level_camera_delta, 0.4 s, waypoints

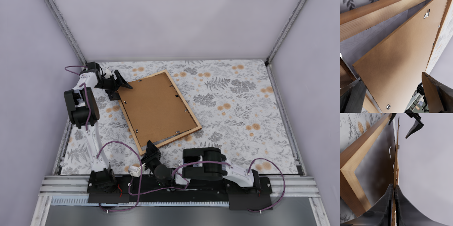R -119 893 334, -61 4 79, 8 -99 12, 3. L -259 904 641, 65 69 32, 63 -72 28, 83. Camera 959, -2 87 49, 100 2 0

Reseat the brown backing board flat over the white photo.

R500502500498501501497 L497495504499500494501
